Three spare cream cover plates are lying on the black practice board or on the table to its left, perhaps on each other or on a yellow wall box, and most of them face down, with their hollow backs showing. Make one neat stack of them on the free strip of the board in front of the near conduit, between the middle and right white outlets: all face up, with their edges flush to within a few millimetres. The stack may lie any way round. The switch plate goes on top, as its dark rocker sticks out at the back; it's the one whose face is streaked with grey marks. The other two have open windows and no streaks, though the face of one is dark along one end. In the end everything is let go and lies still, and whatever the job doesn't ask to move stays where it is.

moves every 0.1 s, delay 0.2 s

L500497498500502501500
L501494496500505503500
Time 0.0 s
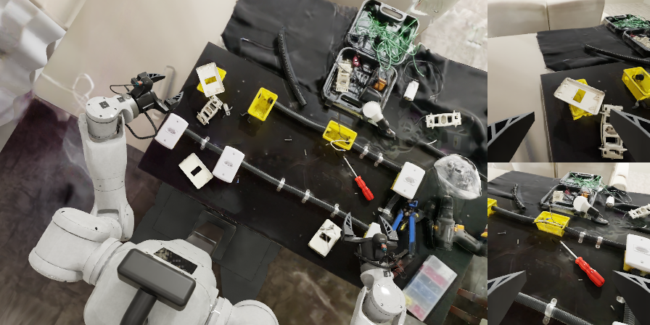C583 R587745242509559580599498490089e542678129 L438745347557559558574495433090e396737236

L502492488501510506500
L503492482501513507500e476494506
L503498477501515509500e474493503
L504503474501516510500
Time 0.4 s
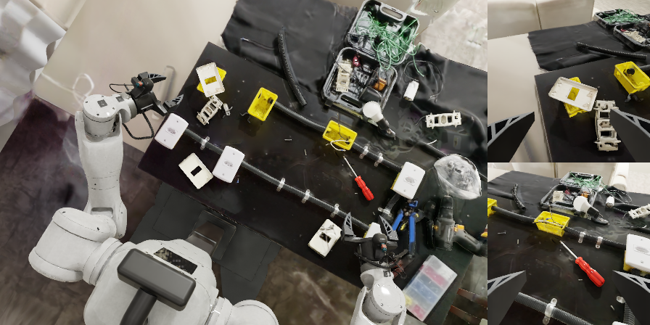C583 R587745242509559580599498490089e542678129 L439742342560562550565500424090e390736238

L504508472501516510500
L504510472501516509500
L505512472500517509500e466485502
L504513472500517510500e463482505
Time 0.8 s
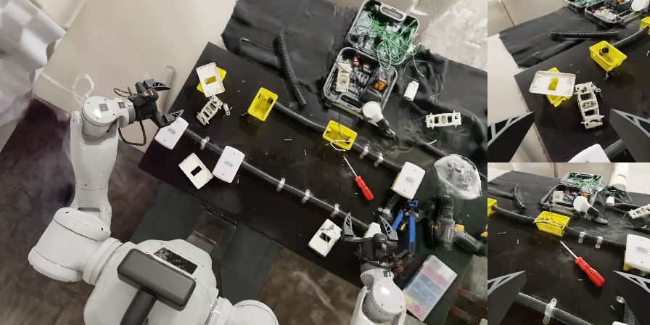C583 R587745242509559580599498490089e542678129 L442744331562569537545508411090e379732239

L502515473501517511500
L504515473501517510500
L504515473501517509500e472480509
L504515473500516509500e470476512
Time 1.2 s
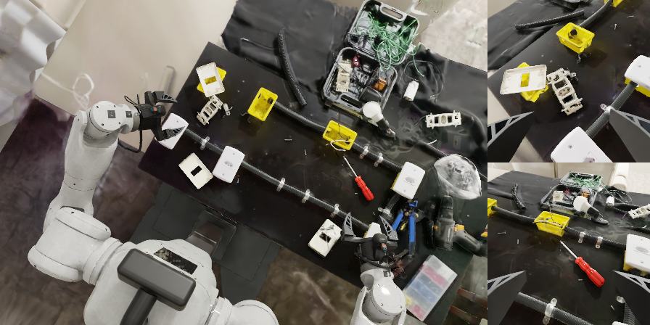C583 R587745242509559580599498490089e542678129 L444749320560577523520513403090e368726241

L501518473500516511500
L503517474501517510500
L504517475501517509500
L504516476501517509500e483476524
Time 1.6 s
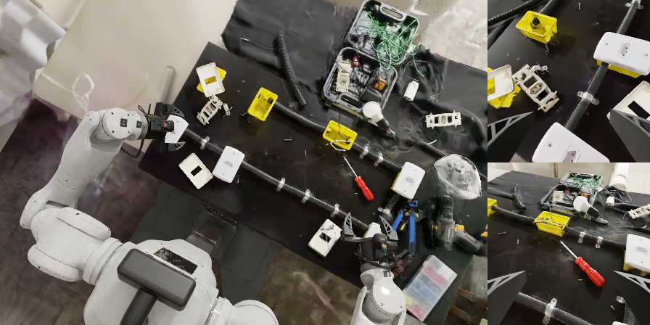C583 R587745242509559580599498490089e542678129 L446755309553584510495515401090e359718246

L504516476501517510500e484473528
L501517477501517511500
L503517478501517509500
L504517479501517509500
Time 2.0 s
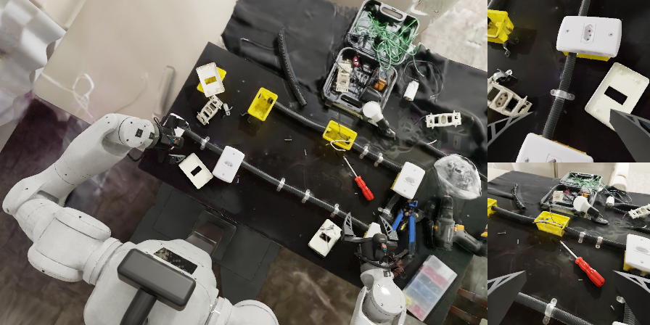C583 R587745242509559580599498490089e542678129 L448762298542591499470513405090e356712254

L503518480501517509500e504487527
L504518481502517508500e506488528
L501519485502516509500
L503517486501514508500
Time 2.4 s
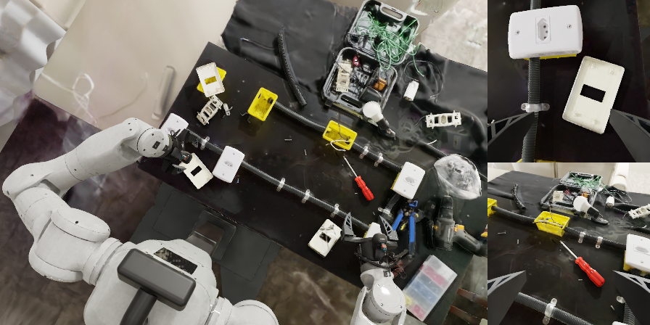C583 R587745242509559580599498490089e542678129 L449771288527596490444508418090e358709263

L505512490501510505500
L504510493500508503500e507494516
L502510495500507503500e506491517
L499508500501506504500
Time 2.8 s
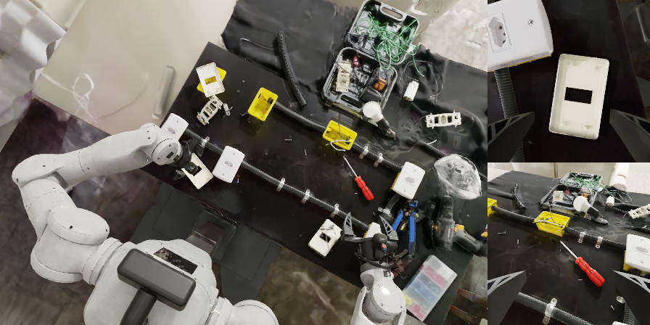C583 R587745242509559580599498490089e542678129 L451776283520597487433504426090e362709268

L501507499501505503500
L502506497501504502500
L501504497500503501500e503492511
L501504498500503501500e502489513
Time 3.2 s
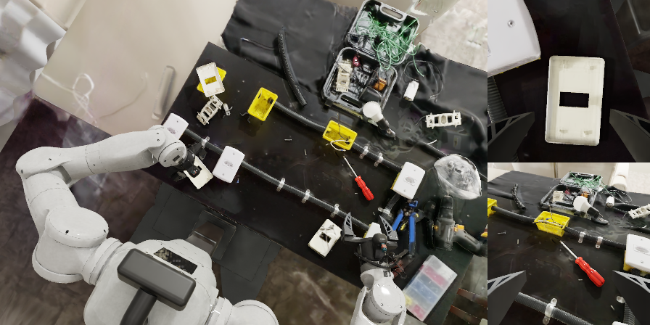C583 R587745242509559580599498490089e542678129 L450780282514598487428502431090e364708273

L498504503501503502500
L499505502501503502500
L500505500500503502500
L501502499e503496506
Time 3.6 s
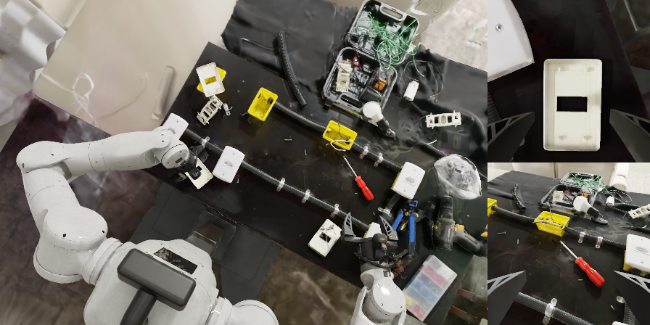C583 R587745242509559580599498490089e542678129 L450781282512598487425500434090e366706276

Le500494505
L499500503
hold
hold
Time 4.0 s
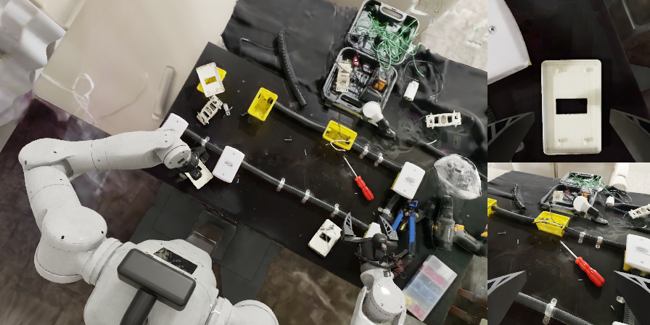C583 R587745242509559580599498490089e542678129 L451782281511598486423499436090e367705277

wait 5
R496496501501499502500 L501502498
R493492502501498504500 L503505496
R483487506503496509500 L505509493
R473484510504494513500 L507513490500499499500
R469489512504494513500 L506513491e505501504
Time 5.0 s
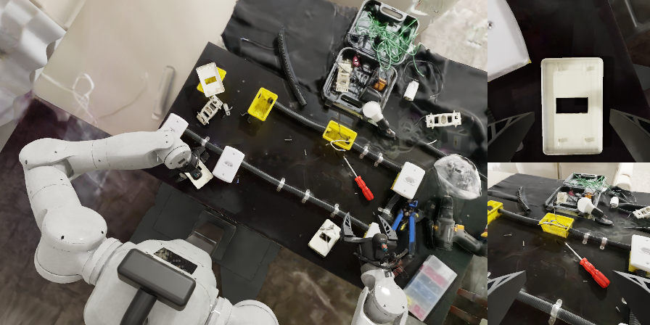C583 R583743244502558582600506493089e542678129 L451784281511599487424499435090e367706277

R467493513504494512500 L504511492e505499506
R473497509503495509500 L502506498
R473499510503495510500 L502504499
R467500512504494512500 L503503498
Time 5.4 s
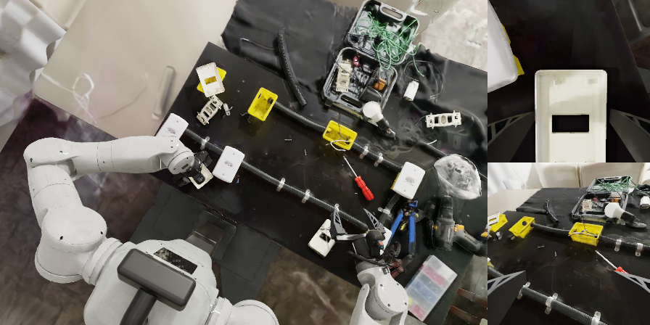C583 R571739248486552584597523502089e543678130 L453788278511598487425500434090e368707278

R473501510503495510500 L502502498
R473502509503495510500 L502501498500501500460
R468502511504494512500 L501501498500501500460e502497505
R473504509502495510500 L501500498500500500460e502496506
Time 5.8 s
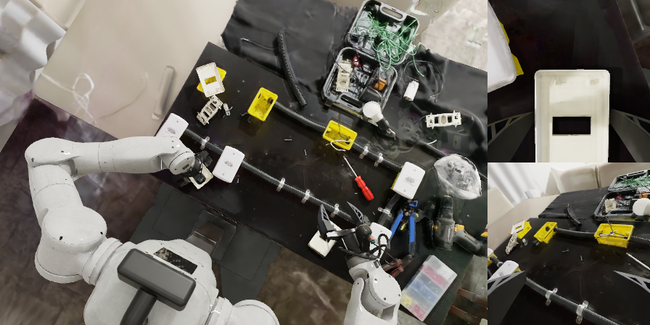C583 R559739252472544585592538510089e546679132 L453789278511599487424500434076e369707278

R474504509502495510500 L500500501500500500460
R469503512504494512500 L500500501500500500460
R474505509503495509500 L500500500500500500460
R474505509502495509500 L500495499
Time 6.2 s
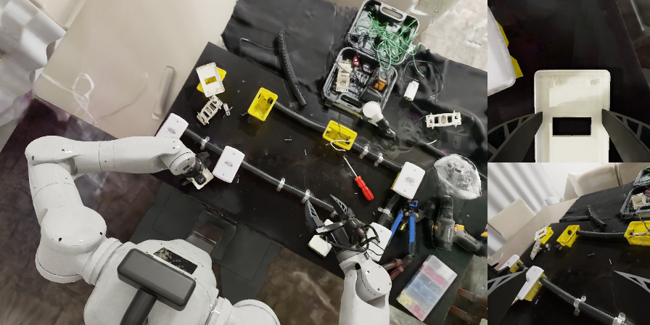C583 R547739257459533585583552520089e551678138 L453789278511598487424500435072e369706279

R469504511503494512500 L500490499
R473505509502494510500 L500490500
R473507508501494510500 L501484502497498499490
R469506511503494512500 L501476501495496498490e494486506
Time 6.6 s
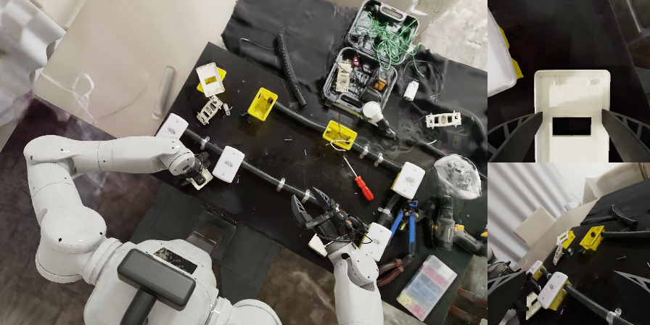C583 R536740261449523583573562528089e559674149 L453787277511598487424500435072e369704279

R472508507501494509500 L502479504497497498490e494486506
R471511506500492508500 L502479504494496496490
R469507511502493511500 L502476501490493495490
R472507510502494509500 L501480505493493496490
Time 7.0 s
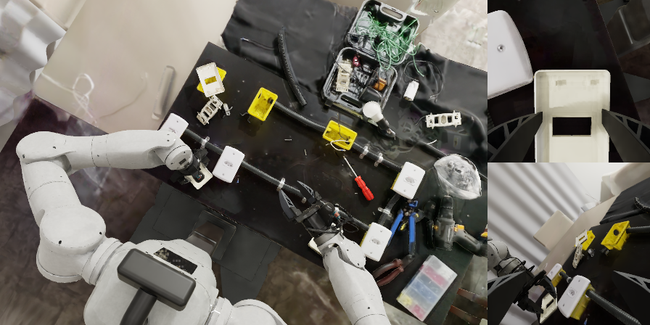C583 R526741265441510580560572536089e568669169 L454778277515596478427496431072e366701280

R472505510503494509500 L501481503492493496490
R469504513503493511500 L502477502489492495490
R473503512503494510500 L502482504491493496490
R474502513503495510500 L503480504490493496490
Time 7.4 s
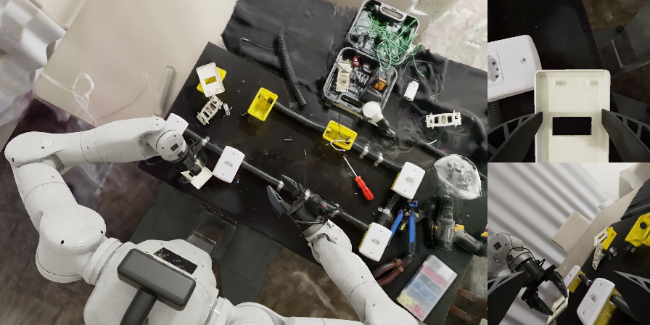C583 R513743270433497574545578543089e569674187 L455769277525591467435490425072e363698279

R471502516503494512500 L504474503487491494490
R479501512503496508500 L503483506492493496490e494490500
R487501508502497504500 L503484505492493496490e495491501
R490500508502498504500 L507475504487491494490
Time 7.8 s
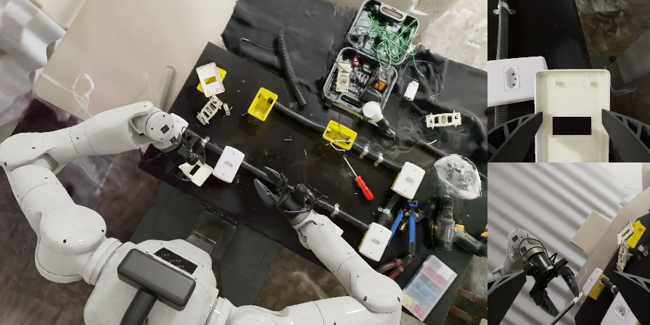C583 R503743275430484569530582549089e567682198 L456761278534583457442483420072e360695279

R492499506501499503500 L509471509486489494490
R497500502 L509472507486489494490
L510472507486489493490
L511473508485489493490
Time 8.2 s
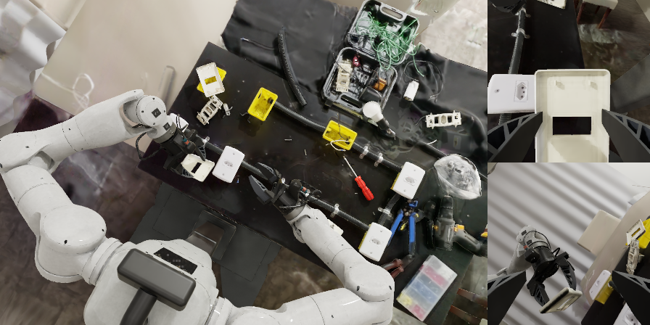C583 R501743277429480568527582551089e566685201 L460749279548570447451471418072e359694278

L513475509485489494490
Re501503494 L515475509485490494490
Re501503494 L519476508485490493490
L520477509485489493490
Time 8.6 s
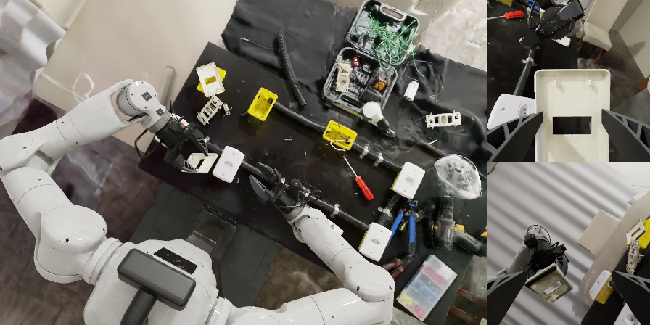C583 R500743277429480568526582551089e566685201 L465738282562552442460457419072e358695277

L522479509485489493490
L523481509485490493490
L526486508485490493490
L529490508485489493490
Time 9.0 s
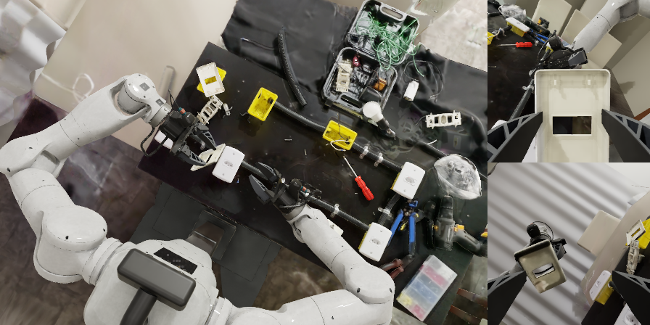C583 R501743277430480568526582551089e566686200 L473729286576532443467444424072e361700276

L529498506484490493490
L529503505484490493490
L527510503485490493490
L522512500487491494490
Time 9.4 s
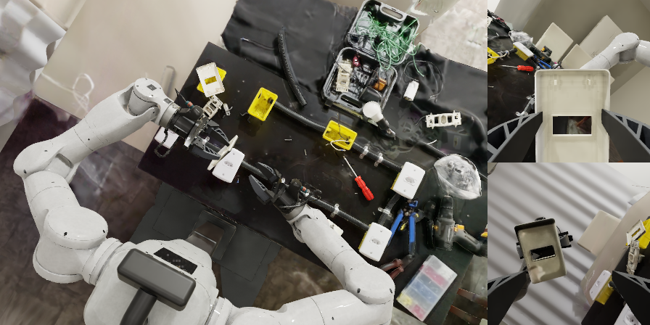C583 R501743277429480568526582551089e566686200 L485727290586513451472431433072e366708273

L516511499490494496490
Re500503495 L512509499492495496490
Re500503494 L510510499492495497490
L508510498493496498490
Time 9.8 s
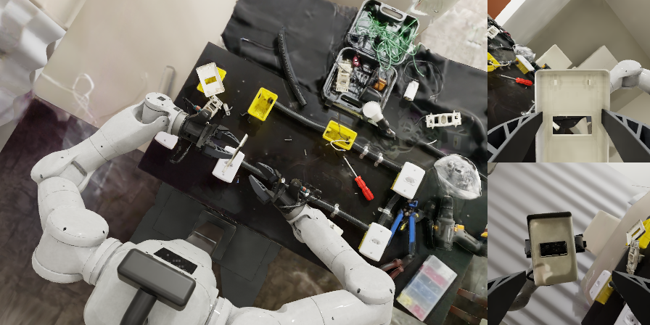C583 R501743277429480568526582551089e566686200 L492731290591500459473424441072e370716269

L507507499495497498490
L506505500496497498490
L504504500497498498490
L504504499497499499490
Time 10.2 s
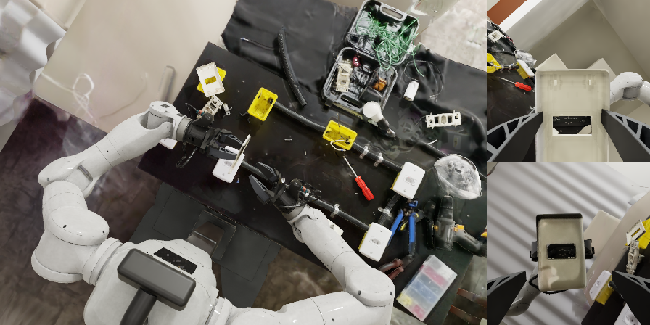C583 R501743277430480568526582551089e566687199 L494734290593494464474420445072e372719266

L504504499497498499490
L505505498496498499490
L504505498496498499490
L503502499
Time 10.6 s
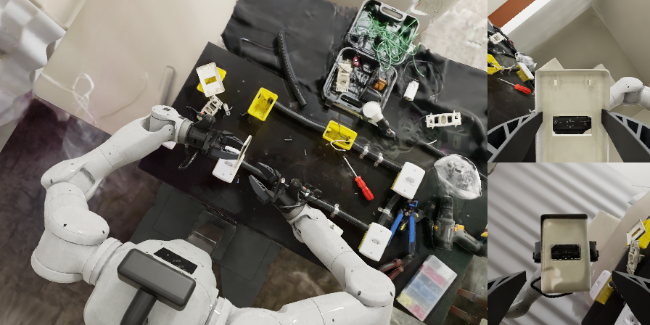C583 R501743277429480568526582551089e566687198 L495736290594491466474419448072e373721264

L502501500
hold
hold
hold
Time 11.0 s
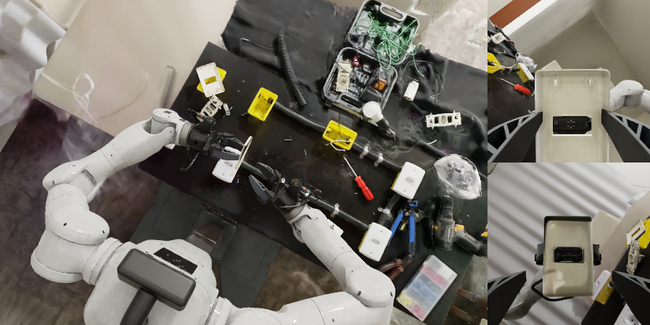C583 R501743277429480568526582551089e566687199 L495737289594490467474418449072e374722263

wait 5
R496499503500499500500
R492499506
R485496513500497499500
R481494518500497499500
R480493517
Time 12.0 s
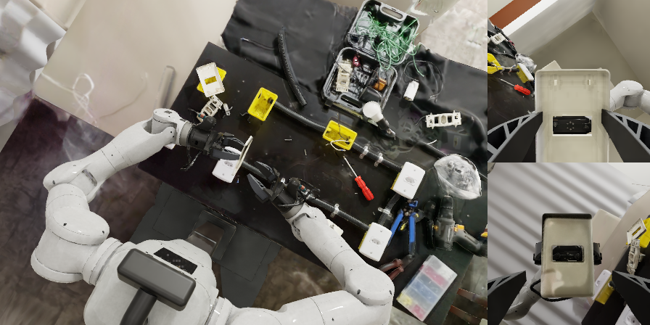C583 R498743279428482567526582550089e565687201 L496737289594490467474418449072e374722263

R482495513500498500500
R488496509
R493496506
R496498502500500501460
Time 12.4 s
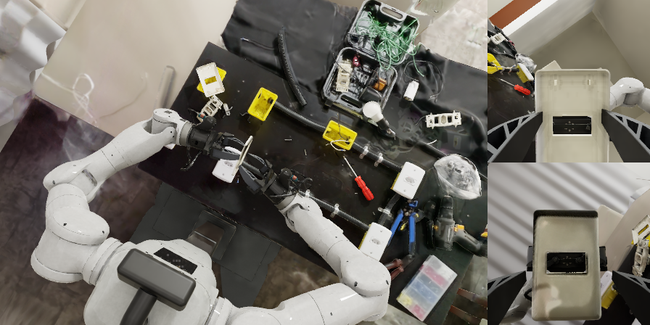C583 R492742285427482566526582551089e564687205 L496737289594490467474418449072e374722263

R498498501500500501460
R498499500500499500460
R498499501500499500460
R498499501500500500460
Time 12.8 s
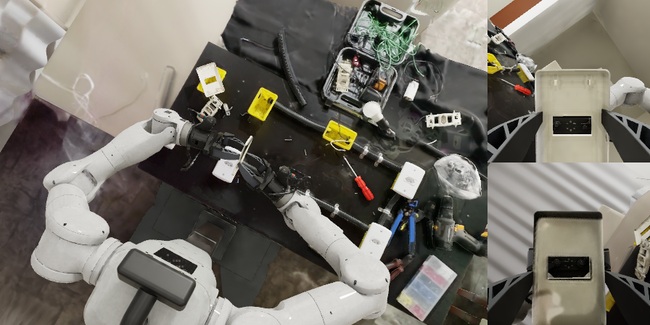C583 R492741285427482566526582551072e564687206 L496737290594490468474418449072e374722263

R498499500500500500460
hold
hold
L500500499500501500518
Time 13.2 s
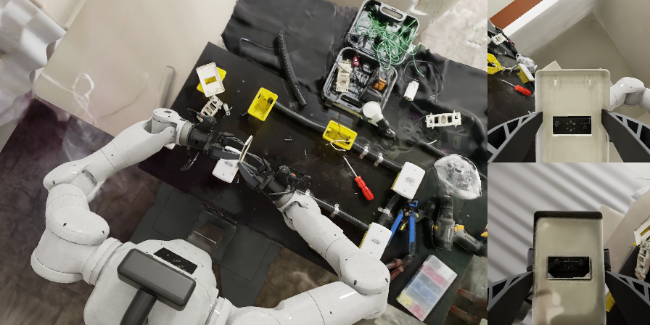C583 R492741286427482566526582551072e564687206 L496737290594490468474418449072e374722264

L500500499500501500518
L500500499500500500515
hold
hold
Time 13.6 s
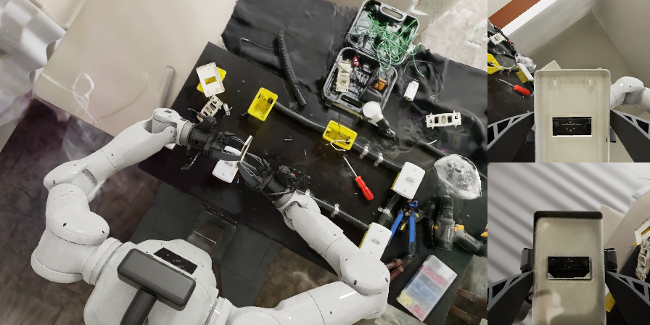C583 R491741286427482566526582551072e564687206 L496737289594490467473418449088e374722264

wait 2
R504502497 L495500502
R508503493500499499490 L489501504
R515506488500497494490 L480503509500498503500
R520507484501496489490 L475505513499496505500
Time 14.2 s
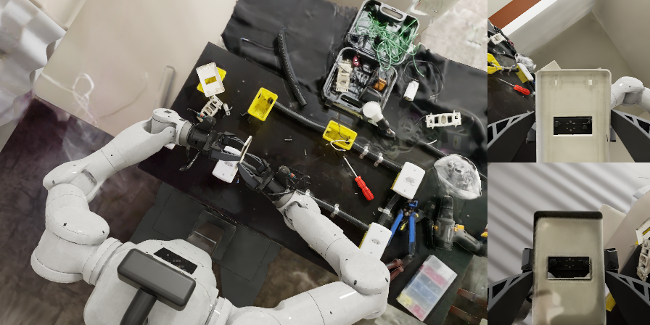C583 R492741284426482565525582552072e564685205 L494737290594489467473418450088e372721263

R522509484501495486490 L475507516498494510500
R521510483500494484490 L478508517497492514500
R520511483500494483490 L481506520497491515500
R520511482501494483490 L484507521497490515500
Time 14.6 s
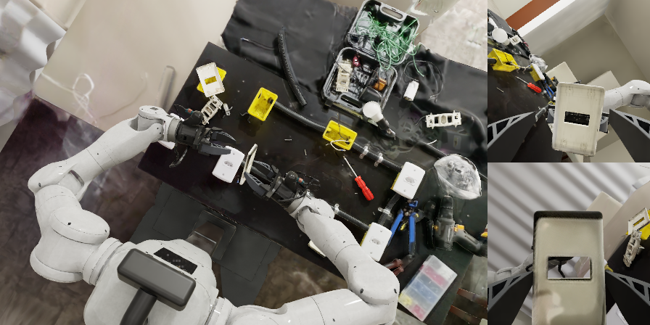C583 R499745277418497557536575555072e567680201 L485739297597501476489414450088e365716262

R518512482500493483490e505484484 L486507522497490515500e487491494
R518512483500493483490e504486484 L487507522496491515500e490492497
R518511484501494484490 L489506524496490515500
R518512484501494484490 L490506524497490515500
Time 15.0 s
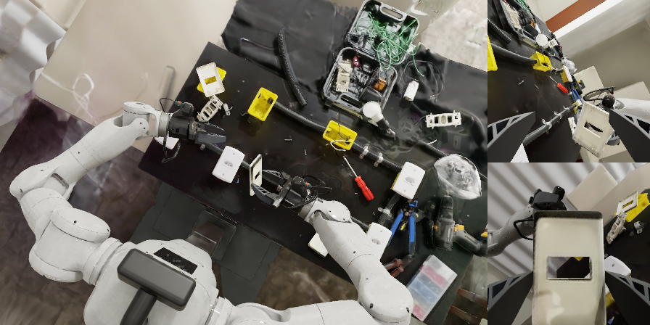C583 R506751269414518548547564560072e569672196 L480742307597522490515412456088e359712260

R517513483500493484490 L491506523497491515500
R516514483500493483490 L492506524497491515500
R516514483501493483490 L494504526498490515500e500488517
R515514483501493484490 L494503526498490514500e502488519
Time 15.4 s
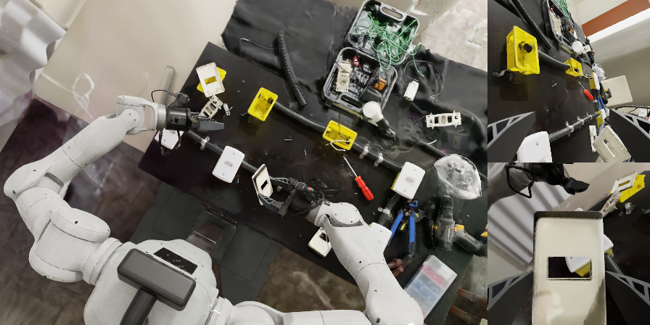C583 R512757262417540538555551566072e569666192 L475746317590544502542416466088e358709263

R515515484500494484490 L493505526497491515500
R514515484500493484490 L495505526497491515500
R514515484501493484490 L497504527498491514500
R514516484501493484490 L498504526498491514500
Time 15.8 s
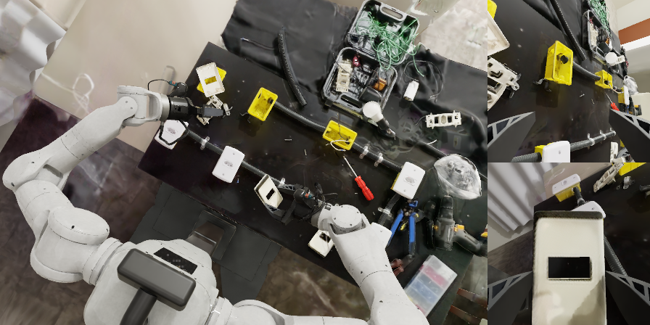C583 R519764255425559530558536573072e569661188 L472750328576564512565427478088e361706269

R512517484500493484490 L498504526497490514500
R512518485500493484490 L500504526497490513500
R511518485500493484490 L500505526497491513500
R510519486500493484490e500497499 L500506526497491514500
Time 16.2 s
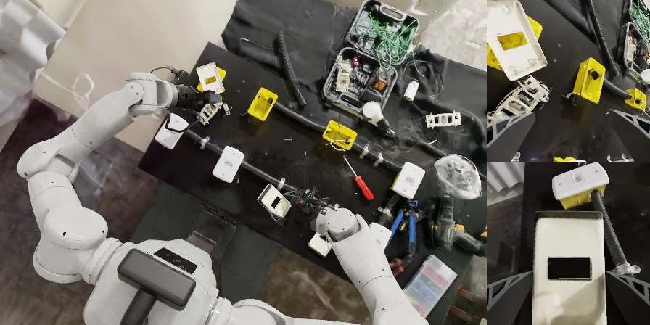C583 R525771248439576523557521580072e569658187 L469753338558579519581443492088e369707277

R508521487500492484490 L500506526497490514500
R507522489500492484490 L501506525497490514500
R504522490500493486490 L501508524497491514500
R502521491500494487490 L502509524497491514500
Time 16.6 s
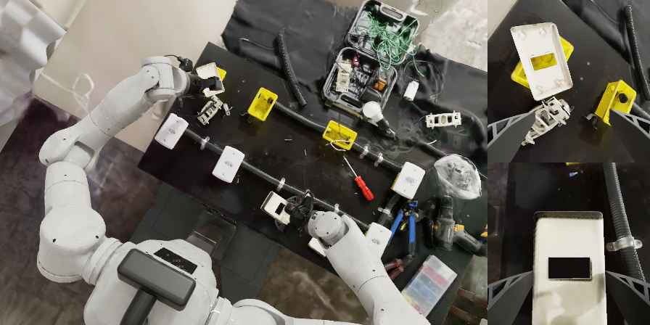C583 R530780244458589518551507586072e569657189 L466758349535591521592462508088e383707285

R500517494499496492490 L502510522497491514500e536483521
R498512497499497497490 L503509518497492512500e532481519
R501508500 L500505515499494509500
R501505500 L501506510499495507500
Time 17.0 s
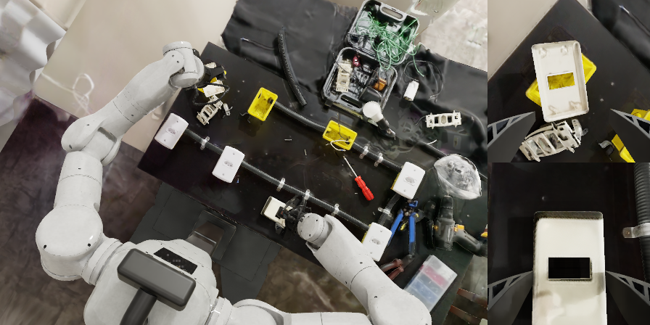C583 R530787241469594515546501589072e568658195 L465763357514597519596482522088e397704292

R501503501 L500508507498496507500
R501502501 L501507505499497506500e517487508
R501501502 L502505505499497505500e512486507
R500501502 L499503506500498504500
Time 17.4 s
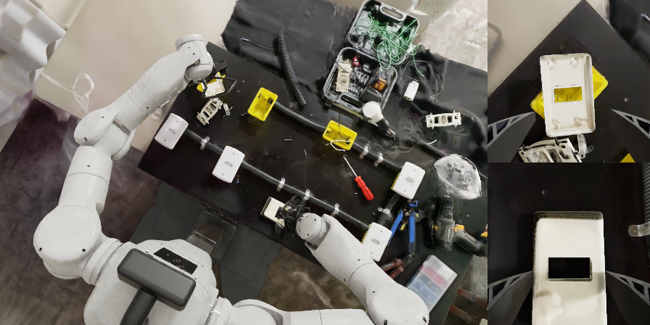C583 R531789241469594515546501589072e568659196 L465766360503598518595491529088e405700295

L501502504500499502500
L501504502500499503500
L501504502499498503500
L501504501499498503500e510490504
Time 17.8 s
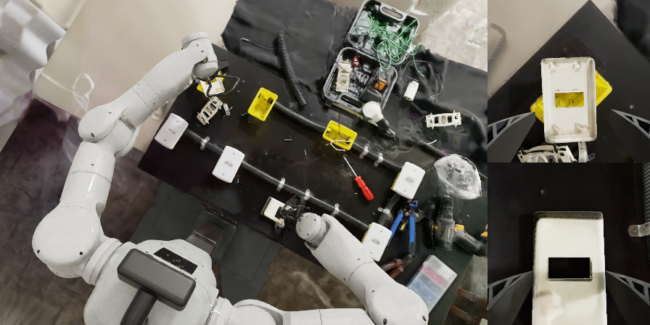C583 R531789241469594515545500589072e568659196 L465768362498598517595496532088e409697297

L500503501e506489504
L499500503
L499499502
hold
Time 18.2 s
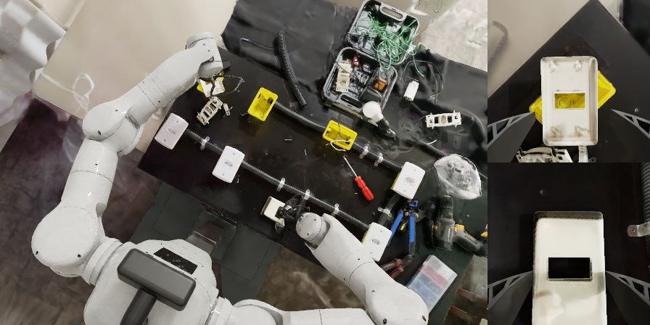C583 R531789241469594515546500589072e568659196 L465769362495599516594499533088e412695298

hold
hold
R500500500500500500518 L499504502
R500500500500500500518 L498507504
R500500500500500500515 L497514506500499501500
